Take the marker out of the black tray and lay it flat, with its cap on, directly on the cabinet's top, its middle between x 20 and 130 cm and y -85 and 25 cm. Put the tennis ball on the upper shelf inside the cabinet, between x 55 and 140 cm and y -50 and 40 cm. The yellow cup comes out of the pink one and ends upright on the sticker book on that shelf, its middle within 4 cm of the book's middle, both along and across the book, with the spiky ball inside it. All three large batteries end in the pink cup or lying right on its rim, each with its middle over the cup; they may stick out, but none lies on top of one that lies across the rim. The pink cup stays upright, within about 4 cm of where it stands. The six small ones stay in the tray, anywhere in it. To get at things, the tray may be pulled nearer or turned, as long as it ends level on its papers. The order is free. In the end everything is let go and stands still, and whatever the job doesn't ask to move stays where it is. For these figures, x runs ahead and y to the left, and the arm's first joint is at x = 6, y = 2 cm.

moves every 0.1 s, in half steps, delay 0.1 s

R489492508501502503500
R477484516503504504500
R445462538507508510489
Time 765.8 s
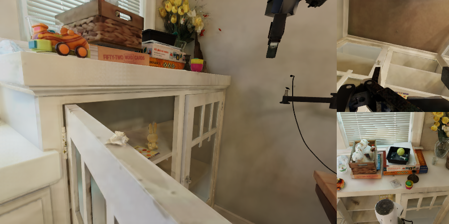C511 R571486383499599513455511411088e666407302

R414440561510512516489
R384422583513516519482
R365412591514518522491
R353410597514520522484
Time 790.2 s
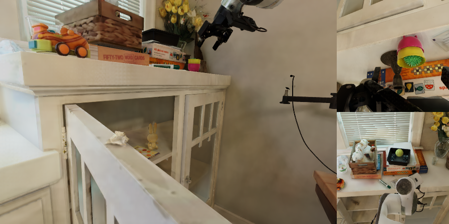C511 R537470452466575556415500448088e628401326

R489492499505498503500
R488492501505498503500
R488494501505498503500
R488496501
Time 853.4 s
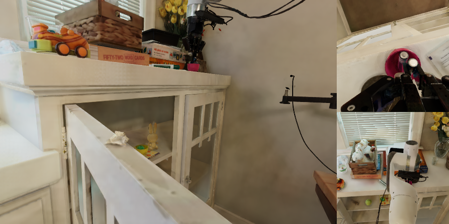C511 R524482460500600500421500439013e598427366

R504502497
R504502495
R507502494
R508498493
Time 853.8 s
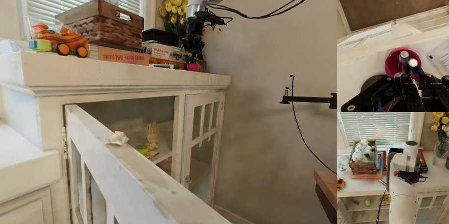C511 R524482460500600501421500439013e599427366

R507496494
R504496495
hold
hold
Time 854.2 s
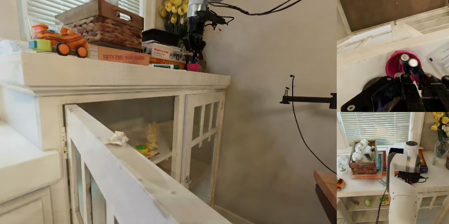C511 R525482459500600501421500439013e599426365

R497504501
R496504503500500500514
R496502503500500500512
R496500503500500500512
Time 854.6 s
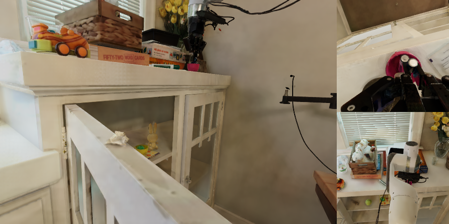C511 R525482459500600501421500439021e600425365

R496500503
R496500503
R496500503
R498500504
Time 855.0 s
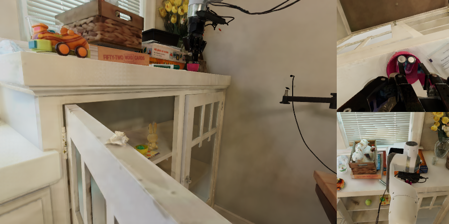C511 R525482459500600501421500439026e599425365

R498500504
R498500504
R498500504
R496500503
R496490503
R496480503
R499452502
R501426498500500500500
R498384499515500511505
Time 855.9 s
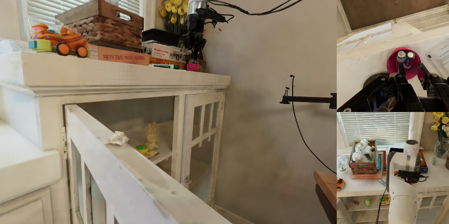C511 R525477460499600502421500439026e600425365

R495352502527500522505
R487336505542502528509
R484330501551504533505
R466366511557512529506
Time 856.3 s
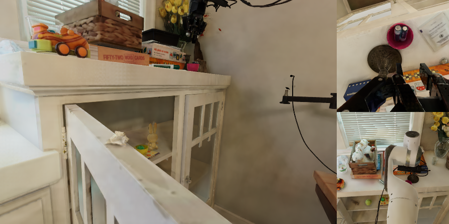C511 R520453465485597521421501439036e602421360

R449406520560520523500
R422460539563528516500
R401496555564532514500
R386520568563534512500
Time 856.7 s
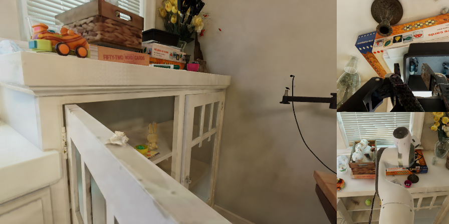C511 R509438471479581554414511450037e603415353

R379528580562532514500
R391540586546524510500
R405544590532516508500
R434534580517510506500
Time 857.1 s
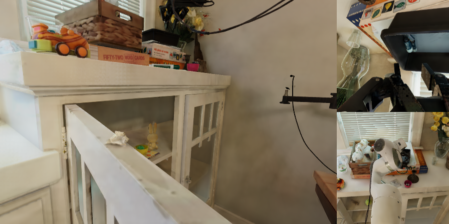C511 R492444480484565574408517465037e594423355

R454520569511506505500
R475504548509504504500
R488494530505504504500
R498492519
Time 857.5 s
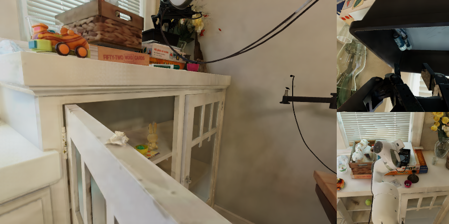C511 R486448487484561578407518467037e586432360

R503492512
R507498510
R509502509
R508506506
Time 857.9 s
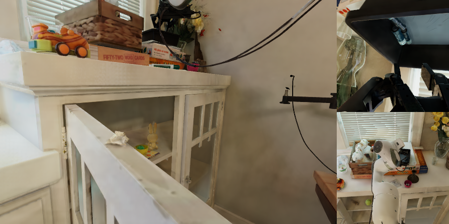C511 R486446488484560578407518468037e585434361

R505506504
R500506500
R497504496
R498502495
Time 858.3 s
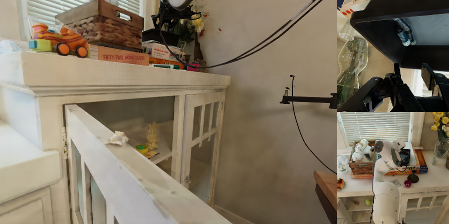C511 R487447489485560578407518469037e585435362

R500500496
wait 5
R499526506498498499500
R498552514496496498500
R500566520496496498500
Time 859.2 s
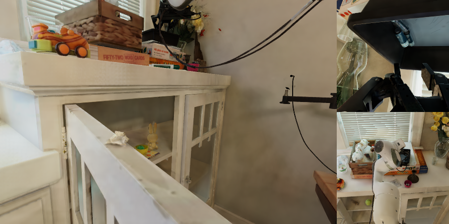C511 R487449489485561577407517469037e585435363

R498570523
R496556518
R493542510
R492526503
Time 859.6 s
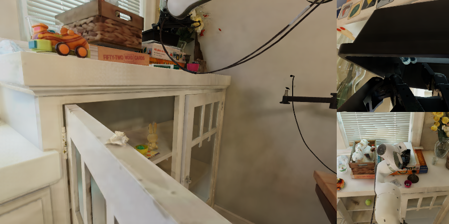C511 R487457492485563576407517468037e585437364

R493516501
R488508497
R484506492
R479506488
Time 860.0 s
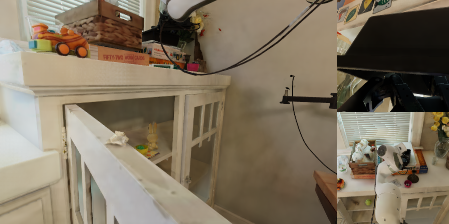C511 R487458492485563576407517467037e585437364

R476506485
R479494488
R484480492
R494480499
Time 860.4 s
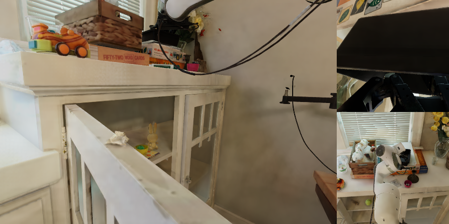C511 R484458490484563576407516466037e585437363

R500486504
R511502514
R519512520
R518522519
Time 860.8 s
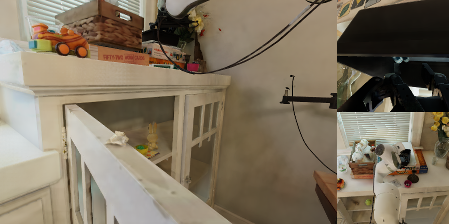C511 R485456490484562576407516467037e585437363

R511532514
R500528504
R494522499
R488512492496486500500
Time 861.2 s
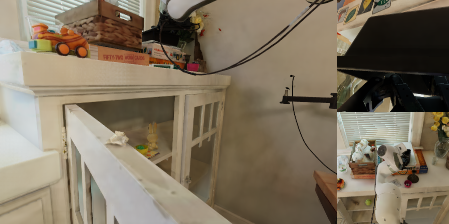C511 R487459492485563576407517468037e585437364

R483510485487476500500
R478512481478468501500
R480512477473464501500
R475512473479462503494
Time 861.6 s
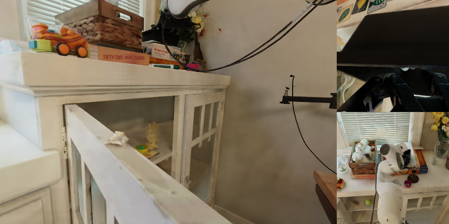C511 R485459490475569568411511456037e587436366

R470512466486464507494
R465512462491464509489
R461514455495464511495
R475500464497474507500
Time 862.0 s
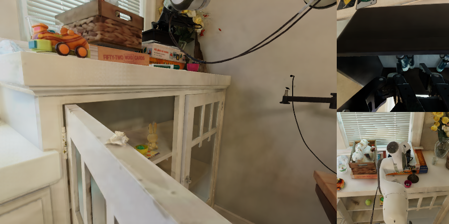C511 R480458486461571558419503442025e590436368

R490486473499482502500
R501462483501490498500
R507442490501494498500
R509452495
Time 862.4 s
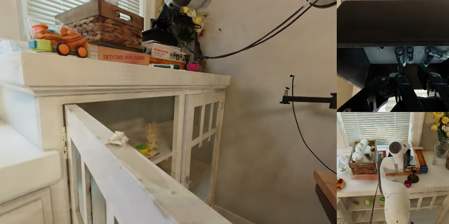C511 R478454484456571555422500437026e591434368

R508470497
R504490500502496496500
R502504501502496496500
R502506501502496496500
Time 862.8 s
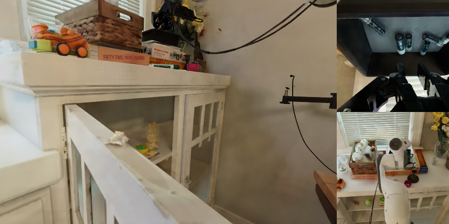C511 R479449484455571555422500437026e591434367

R502506501502496496500
R502506501
R500506500
R500506500
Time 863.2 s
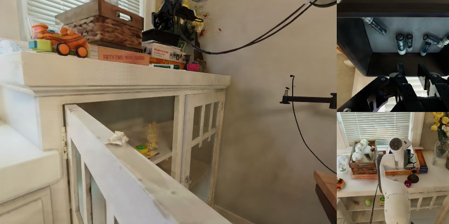C511 R479450484456571555423501436026e591434367

R500504500
R500504500
hold
hold
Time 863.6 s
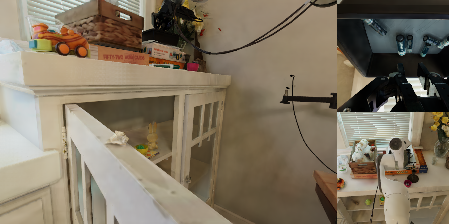C511 R479450484456571555423501436026e591434367

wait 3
R507504508504508495500
R516508514509518491500
R522514519513526486500
R522516519516532485500
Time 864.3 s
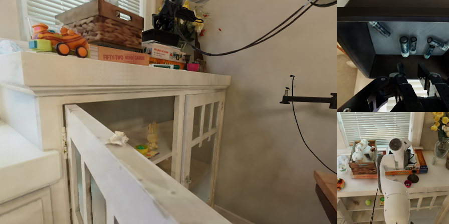C511 R481451485460571558421505439026e591434367

R512526512511526490500
R505532509507518494500
R503532508505512498500
R505526509505508498500
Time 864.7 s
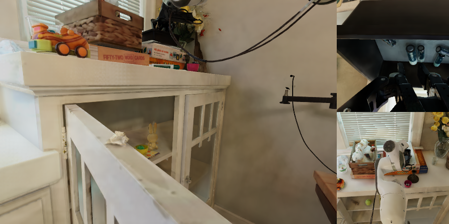C511 R482456486468571563416511446026e589435365

R504516511506506501500
R503508508506506501500
R506504511505506503500
R509504513503506504500
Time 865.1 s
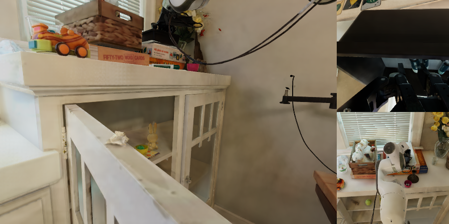C511 R483458487469570564416511447026e589435366

R513502515502504505500
R514498518501504507500
R511496514501504507500
R502498501498504508500
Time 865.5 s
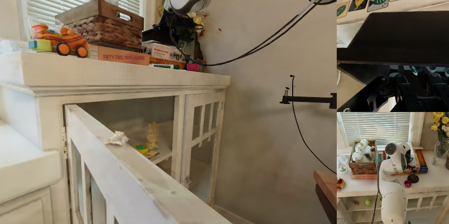C511 R485459490470570565415511448026e589435366

R492500489498502510500
R487498485496502509500
R491500487496502509500
R493500490498502508500
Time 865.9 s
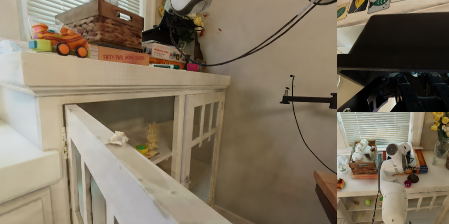C511 R484460490468570564415509448026e590435366

R497500492499502506500
R499498493
R501496494
R501496494
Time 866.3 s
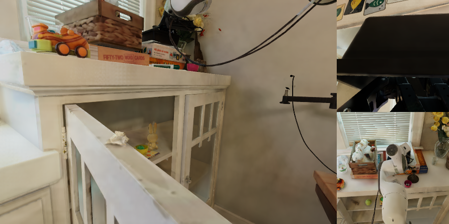C511 R484461490467570564415508448026e590435366

R501496494
R501496494
R501496494
R501496494
